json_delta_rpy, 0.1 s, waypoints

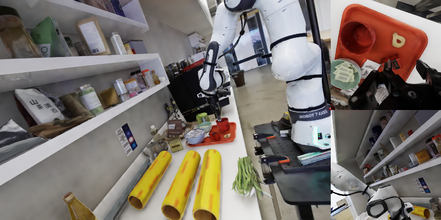R 382 -269 151, 4 -1 -100, -28 96 -2, 54. Camera 239 763 543, 41 -89 -20, -87 -32 -37

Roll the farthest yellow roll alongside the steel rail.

{"arm": {"position": {"x": 49.2, "y": 27.2, "z": 17.8}, "rotation": {"roll": 1.0, "pitch": -2.2, "yaw": -4.1}, "grip": 0.20}}
